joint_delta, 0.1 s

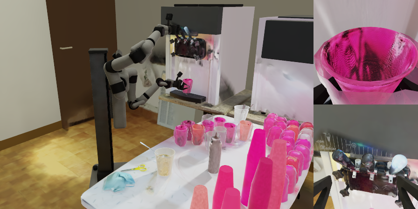R joints -109 42 -50 -100 117 21 5, 454 121 651, 58 82 0, 82 -58 0, 89. L joints 7 4 10 -140 4 54 -4, 606 262 170, 98 7 -19, 7 -100 0, 63. Torso joints 440. Base. Camera 66 -1941 824, 12 93 -34, 99 -12 0

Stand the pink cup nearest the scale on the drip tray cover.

L496500515514501492500497 B500500500
